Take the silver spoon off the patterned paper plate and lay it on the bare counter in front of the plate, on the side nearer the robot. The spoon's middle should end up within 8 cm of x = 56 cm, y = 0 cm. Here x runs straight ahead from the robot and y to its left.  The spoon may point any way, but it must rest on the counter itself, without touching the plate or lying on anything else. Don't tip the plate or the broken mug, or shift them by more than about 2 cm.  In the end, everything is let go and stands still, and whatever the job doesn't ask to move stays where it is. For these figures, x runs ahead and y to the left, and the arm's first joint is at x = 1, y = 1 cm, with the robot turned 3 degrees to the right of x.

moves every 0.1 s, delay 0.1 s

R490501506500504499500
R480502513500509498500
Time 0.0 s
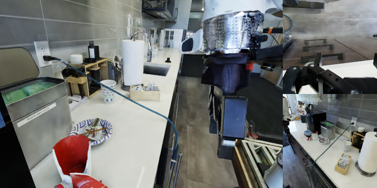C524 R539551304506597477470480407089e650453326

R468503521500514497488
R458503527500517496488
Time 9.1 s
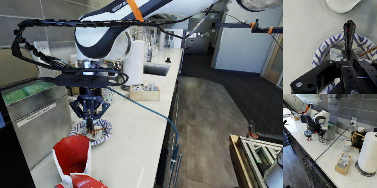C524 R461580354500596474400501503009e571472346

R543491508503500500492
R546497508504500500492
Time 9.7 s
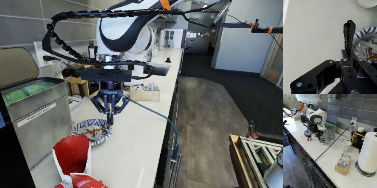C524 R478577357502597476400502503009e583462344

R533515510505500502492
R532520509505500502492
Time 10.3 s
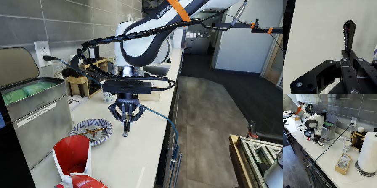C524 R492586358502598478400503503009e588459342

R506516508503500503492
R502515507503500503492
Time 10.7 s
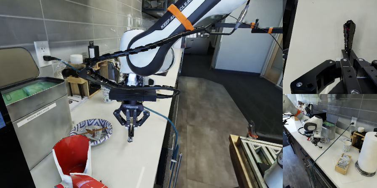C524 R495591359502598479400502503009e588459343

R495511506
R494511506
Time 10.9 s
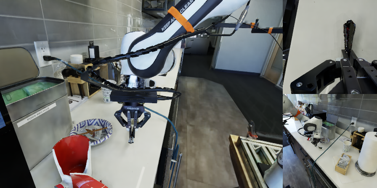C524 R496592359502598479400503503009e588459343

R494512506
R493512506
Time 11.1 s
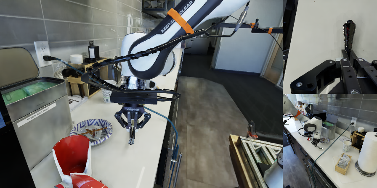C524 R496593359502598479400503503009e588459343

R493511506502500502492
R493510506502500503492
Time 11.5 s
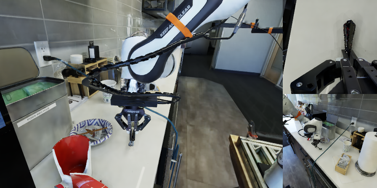C524 R496595359502598480400502503009e587460343

R493505505
R493504505
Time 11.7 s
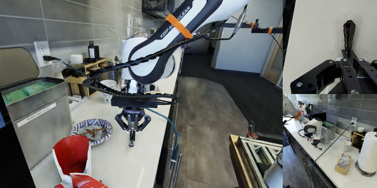C524 R496595359501598480400502503009e586460343

R494504504
R496503502
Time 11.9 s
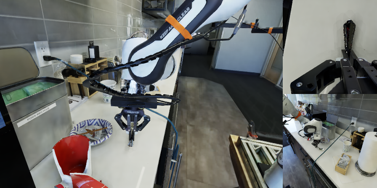C524 R495596360500598481400501503009e586460343

R497501501
R498500501
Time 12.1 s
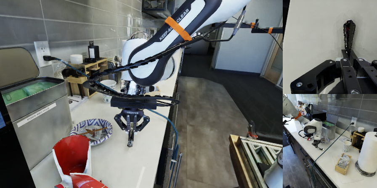C524 R495596360499598481400500504009e586460343

R498499500
R498499500
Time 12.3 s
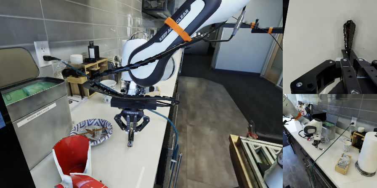C524 R495597361499598481400500504009e586461343

R498499499
R498499499
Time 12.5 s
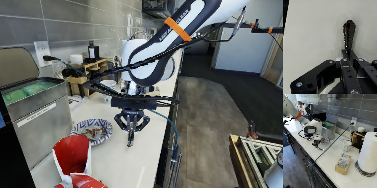C524 R495597361499598481400500504009e586461343

R498499499
hold
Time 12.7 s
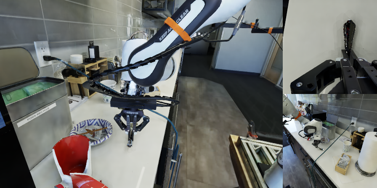C524 R494596360499598481400500503009e586461343

hold
hold
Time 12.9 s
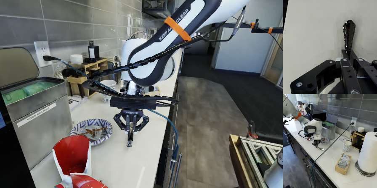C524 R494596360499598481400500503009e586461343

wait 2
R501500500499500499518
R501500500499500499518
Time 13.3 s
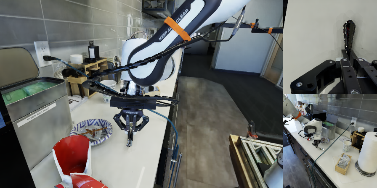C524 R494596360499598481400500503009e585461343

R501500500499500499518
R501500500500500499508
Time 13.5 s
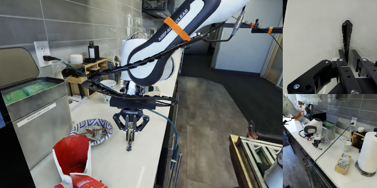C524 R494596361499598481400500504023e585461343

hold
hold
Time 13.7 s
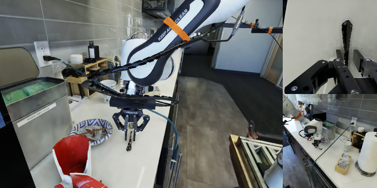C524 R494596361499598481400500504027e585461343

hold
hold
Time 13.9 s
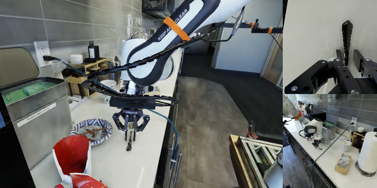C524 R494596360499598481400500504027e585461343

hold
hold
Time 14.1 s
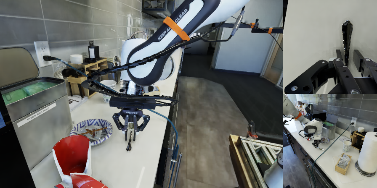C524 R494596360500598481400500504027e585461343

hold
R501487500500500500520
R501474500500500500520
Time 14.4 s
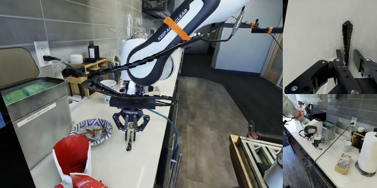C524 R494596360500598481400500504029e585461343

R504451500500500500540
R507432499501500500540
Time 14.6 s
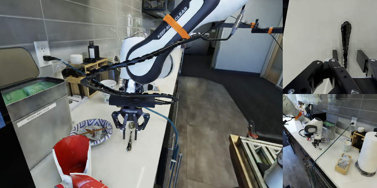C524 R494594360500598480400501503044e586460343

R511428499501501500540
R514433499502501500532
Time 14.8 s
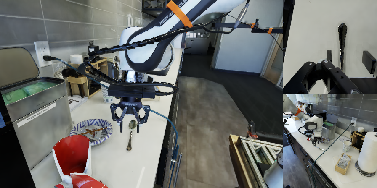C524 R493585360500598479400501503062e590458342

R514456499502500500523
R512477500503500500514
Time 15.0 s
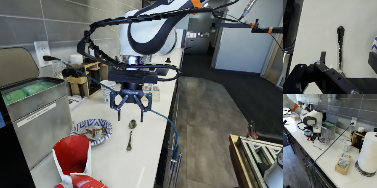C524 R494575360499598479400500503080e596455341

R509494501503500499505
R509502501
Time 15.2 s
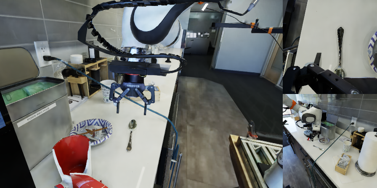C524 R494571360499598479400500503089e598454340

R508504501
R507503501
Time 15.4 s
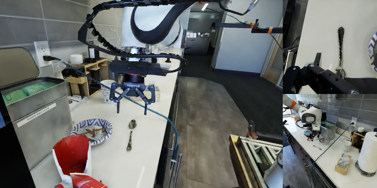C524 R495571360499598479400500503089e599454340

R506501501
R504500500
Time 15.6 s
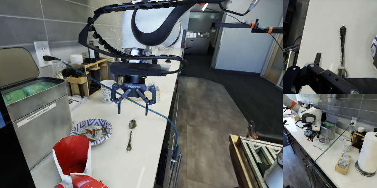C524 R496572360501598480400501503089e599454340

R502498500
R501497500
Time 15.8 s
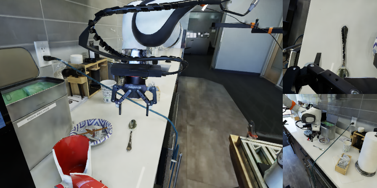C524 R497572360501598480400502503089e599454339

R500497501
hold
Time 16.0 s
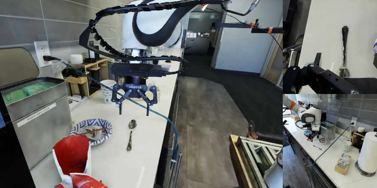C524 R497571360501598481400502503089e599454339

hold
hold
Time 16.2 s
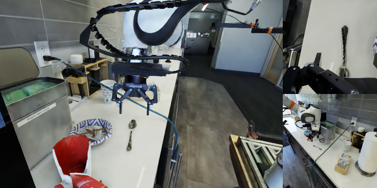C524 R497571360500598481400501503089e600454339

R499502500
hold
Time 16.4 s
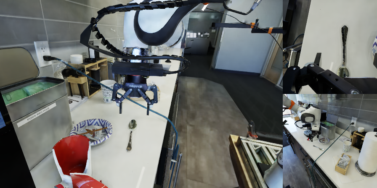C524 R497571360500598481400501503089e600453339

hold
hold
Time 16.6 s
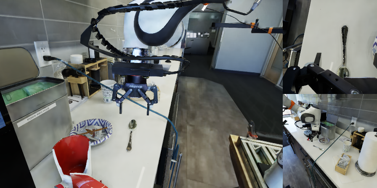C524 R497571360500598481400501503089e600453339

hold
hold
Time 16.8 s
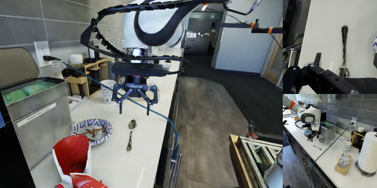C524 R497571360500598481400501503089e600453339

hold
hold
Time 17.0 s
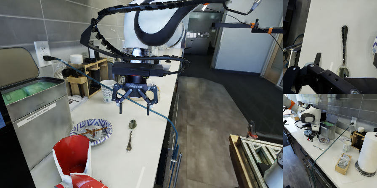C524 R497571360500598481400501503089e600453339

hold
hold
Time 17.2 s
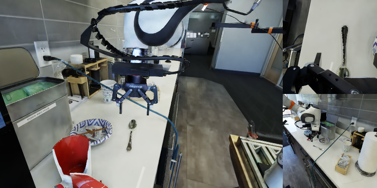C524 R497571360500598481400501503089e600453339

hold
hold
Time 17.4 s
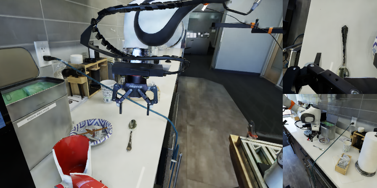C524 R497571360500598481400501503089e600453339

hold
hold
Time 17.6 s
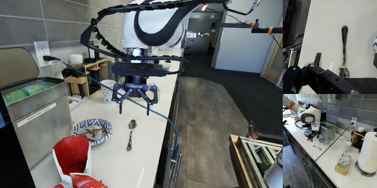C524 R497571360500598481400501503089e600453339

done
